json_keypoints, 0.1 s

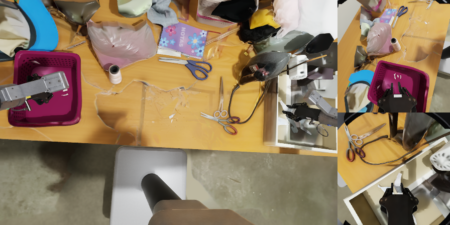R 434 -505 78, 28 29 -92, 81 -58 6, 25. L 413 447 148, 39 -26 -88, -88 -39 -28, 18. Camera 262 210 862, 14 -21 -97, 6 -97 22
{"right": {"points": [400.8, -540.4, 188.0, 415.4, -492.1, 76.8, 452.2, -518.4, 79.4]}, "left": {"points": [365.8, 478.5, 254.1, 396.6, 439.9, 143.1, 429.6, 454.6, 153.5]}}

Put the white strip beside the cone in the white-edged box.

{"right": {"points": [398.0, -541.0, 153.7, 421.5, -500.1, 42.9, 437.6, -511.9, 43.8]}, "left": {"points": [365.9, 478.6, 254.1, 396.4, 439.9, 143.0, 429.8, 454.7, 153.6]}}
